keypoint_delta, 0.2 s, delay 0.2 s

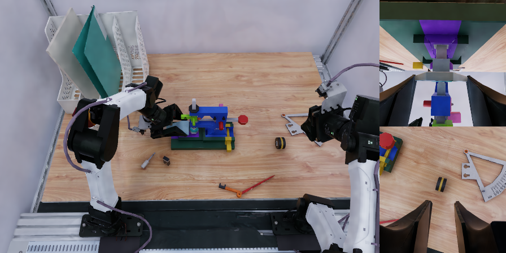R 346 679 431, -26 57 78, 94 -4 34, 28. L -35 849 529, 51 86 -2, 0 2 100, 60. Camera 920, -1 85 53, 100 1 0

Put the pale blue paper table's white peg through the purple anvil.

R500500500496500498504500502 L496520499503498459503500541
